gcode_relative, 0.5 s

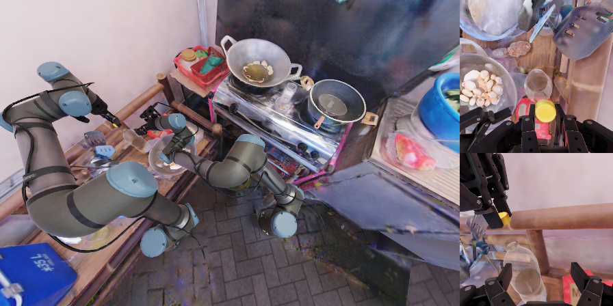R 613 423 241, 30 85 -43, 89 -42 -21, 88. L 590 511 305, 0 -1 -100, 57 82 -1, 32. Camera 85 -8 984, 38 -9 -92, -11 -99 5

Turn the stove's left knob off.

T1 G91 G1 X27.6 Y-117.2 Z15.1 A-15.7 B14.5 C-32.1 S87.2
T2 G91 G1 X0.0 Y0.0 Z0.0 A0.0 B0.0 C0.0 S0.4
